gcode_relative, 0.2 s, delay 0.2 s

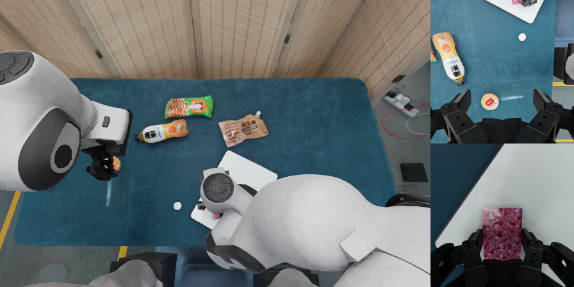R 260 -9 27, 1 0 -100, 22 -98 0, 51. L 332 245 317, 0 -3 -100, -100 0 0, 85. Camera 156 -12 867, 37 3 -93, 5 -100 -1

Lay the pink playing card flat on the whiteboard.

T1 G91 G1 X-0.4 Y-0.1 Z0.0 A0.0 B0.0 C0.0 S11.0
